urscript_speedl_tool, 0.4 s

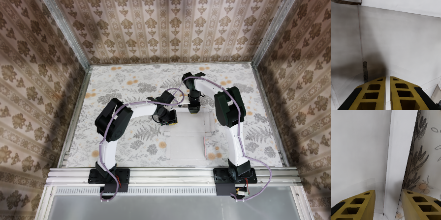R 131 919 540, 1 100 -8, -6 8 100, 31. L 21 932 460, 47 88 1, 88 -47 5, 0. Camera 946, -3 86 50, 100 3 0

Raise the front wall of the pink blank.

speedl(in_tool([0.002, -0.002, 0.001, 0.00, 0.00, 0.01]), a=5) # right
rq_move(172) # right
speedl(in_tool([0.000, -0.001, 0.001, 0.00, 0.00, 0.00]), a=5) # left
rq_move(255) # left
